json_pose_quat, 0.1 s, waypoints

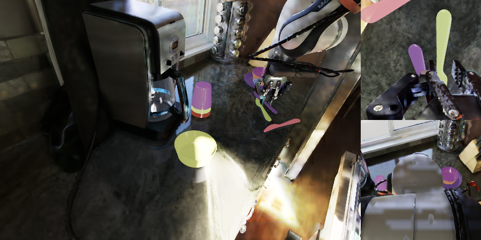R 421 -175 44, 0 0 -100, 78 63 -1, 29. Camera 264 531 430, 51 -61 -61, -76 -65 2
{"arm": {"position": [0.421, -0.175, 0.044], "rotation": [0.000, -0.430, -0.903, 0.003], "gripper": 0.029}}

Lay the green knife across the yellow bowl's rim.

{"arm": {"position": [0.420, -0.174, 0.024], "rotation": [-0.001, -0.430, -0.903, 0.001], "gripper": 0.030}}
